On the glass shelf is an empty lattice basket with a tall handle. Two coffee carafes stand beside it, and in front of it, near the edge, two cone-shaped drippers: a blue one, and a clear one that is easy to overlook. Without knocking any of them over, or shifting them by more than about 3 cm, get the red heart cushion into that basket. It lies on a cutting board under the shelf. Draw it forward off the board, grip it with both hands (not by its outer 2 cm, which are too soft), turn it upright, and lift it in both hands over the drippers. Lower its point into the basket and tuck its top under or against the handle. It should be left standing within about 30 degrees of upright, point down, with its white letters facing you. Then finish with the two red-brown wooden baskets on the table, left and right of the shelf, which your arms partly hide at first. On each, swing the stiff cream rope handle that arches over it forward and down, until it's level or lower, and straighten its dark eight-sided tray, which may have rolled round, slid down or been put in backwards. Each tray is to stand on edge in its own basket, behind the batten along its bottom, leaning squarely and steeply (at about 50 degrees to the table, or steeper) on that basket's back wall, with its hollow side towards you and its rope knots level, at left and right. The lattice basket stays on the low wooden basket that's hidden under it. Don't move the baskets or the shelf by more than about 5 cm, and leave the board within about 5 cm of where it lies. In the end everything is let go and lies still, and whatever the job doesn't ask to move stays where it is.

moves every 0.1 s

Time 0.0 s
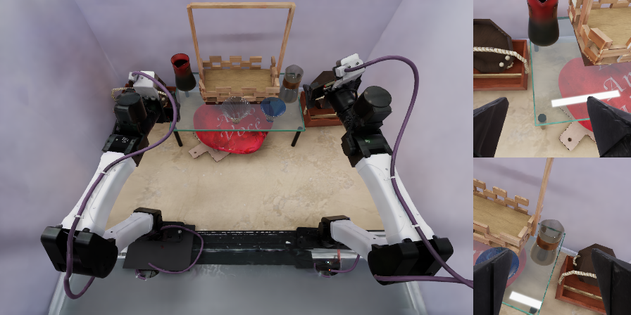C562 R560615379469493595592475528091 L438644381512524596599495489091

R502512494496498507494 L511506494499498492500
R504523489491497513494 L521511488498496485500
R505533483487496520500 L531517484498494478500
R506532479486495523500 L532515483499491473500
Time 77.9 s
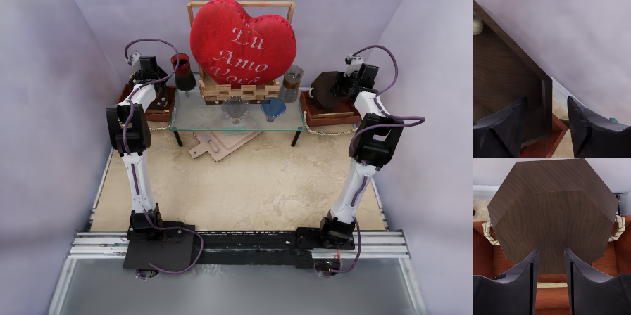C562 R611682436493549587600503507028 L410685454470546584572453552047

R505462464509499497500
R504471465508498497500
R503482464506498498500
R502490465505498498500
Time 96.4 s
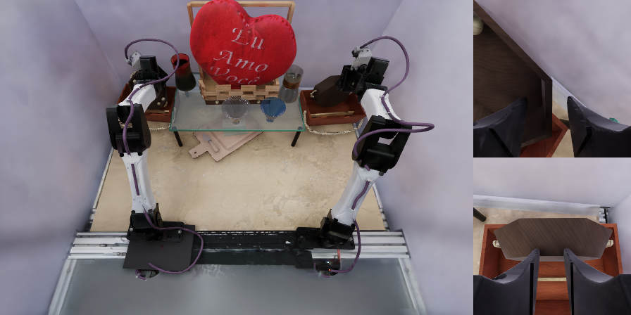C562 R611671435491543590600500510028 L410685454470546584572453552047

R504522461496499500500
R504523462497499500500
R504524464
R503523466
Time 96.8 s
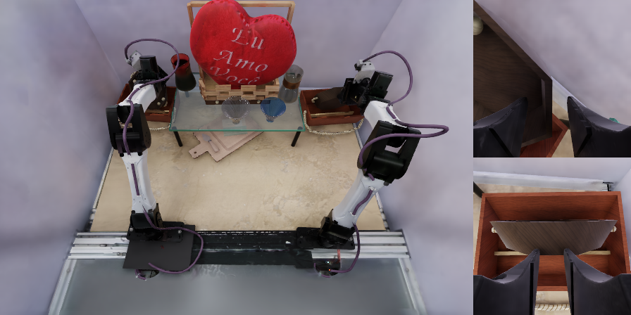C562 R613677421491546588600501510028 L410685454470546584572453552047

R503521468
R503519470
R503515472502499498500
R505505474505499497500
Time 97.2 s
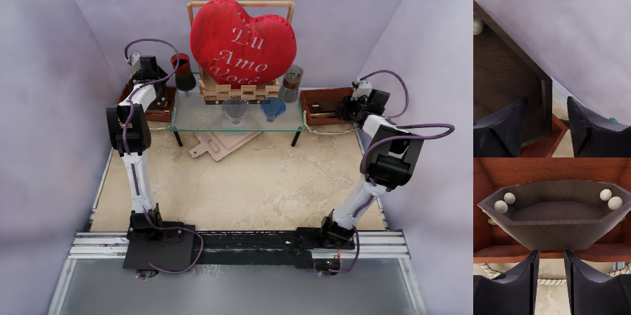C562 R613690408490552585599505509028 L410685454470546584572453552047

R507496478507499496500
R507487479508498495518
R507482479509498495518
R504459491506498495513
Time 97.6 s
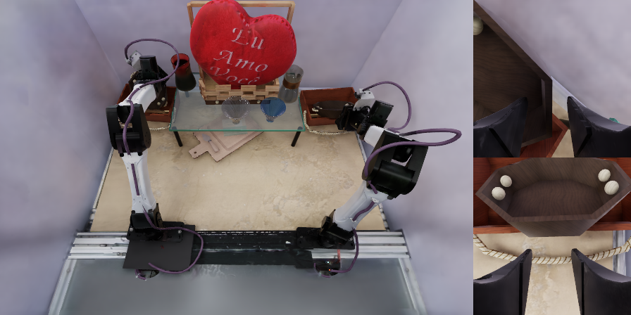C562 R614692400490551585600504509045 L410685454470546584572453552047

R502440503503498496500
R500423515501498496500
R499415518499499497500
R494442509497499498500
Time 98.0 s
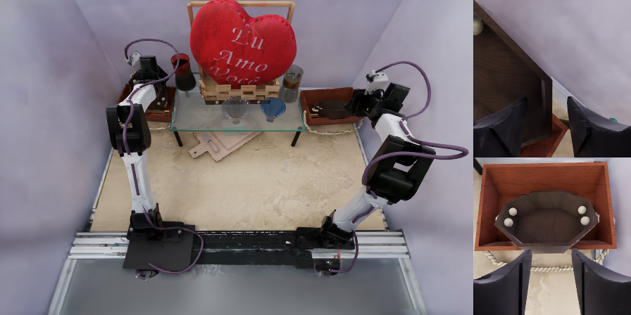C562 R617672404492547588600500509046 L410685454470546584572453552047

R492474499494499500500
R492501491492500501500
R495508492492500501500
R498502496496500499500
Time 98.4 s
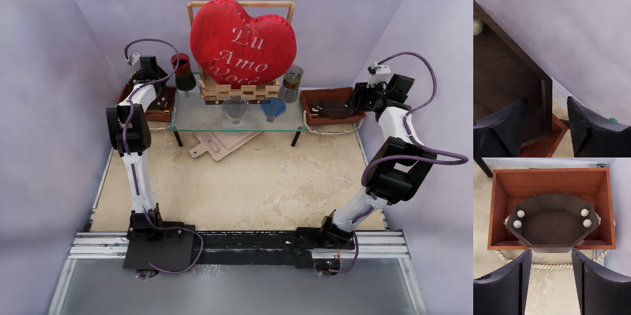C562 R615666404490550586599502510046 L410685454470546584572453552047

hold
R500496501
R500494502
R500494503
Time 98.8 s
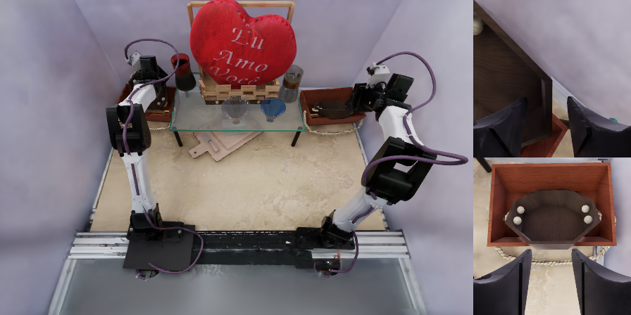C562 R614666403491552585599501510046 L410685454470546584572453552047

R500496502
hold
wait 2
R500501500497508502500
R499502500494515504500
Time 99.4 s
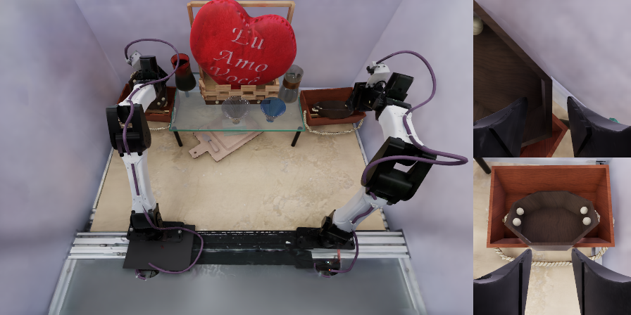C562 R614666404492552585600500510046 L410685454470546584572453552047

R499504499492521507500
R500505498491525509500
R503508496490528510500
R505510495489529510500
